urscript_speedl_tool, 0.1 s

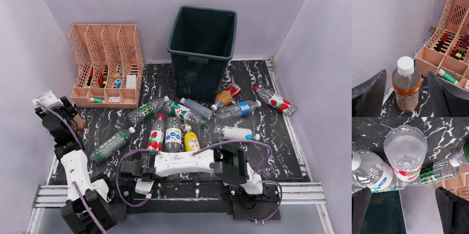R -109 853 318, -8 89 46, -98 -16 13, 85. L -476 691 467, -52 1 85, 85 0 52, 55. Camera 954, -1 86 51, 100 2 0

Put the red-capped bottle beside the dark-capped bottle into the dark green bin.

speedl(in_tool([0.023, 0.010, 0.097, -0.01, -0.02, 0.07]), a=5) # right
rq_move(9) # right
speedl(in_tool([0.000, 0.000, 0.000, 0.00, 0.00, 0.00]), a=5) # left
rq_move(94) # left
